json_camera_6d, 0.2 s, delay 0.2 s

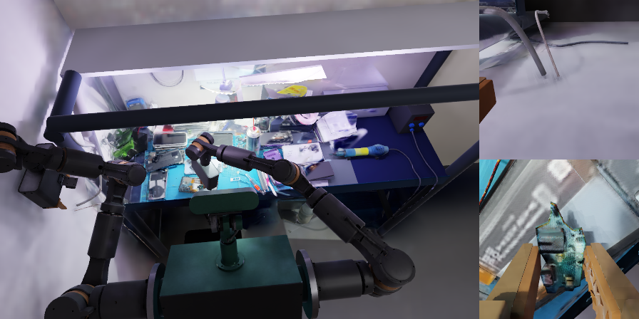R -149 101 1212, -14 61 78, 56 70 -45, 18. L -499 99 844, 0 55 83, 7 83 -55, 72. Camera 1111, -2 -53 -85
{"right": {"position": [-0.149, 0.101, 1.212], "rotation": [0.820, -0.374, 0.434, 0.556, 0.701, -0.447], "gripper": 0.018}, "left": {"position": [-0.499, 0.099, 0.844], "rotation": [0.998, -0.054, 0.042, 0.068, 0.831, -0.552], "gripper": 0.072}}

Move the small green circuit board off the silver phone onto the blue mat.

{"right": {"position": [-0.129, 0.087, 1.188], "rotation": [0.824, -0.366, 0.432, 0.549, 0.703, -0.452], "gripper": 0.014}, "left": {"position": [-0.499, 0.098, 0.844], "rotation": [0.998, -0.054, 0.042, 0.068, 0.831, -0.552], "gripper": 0.072}}
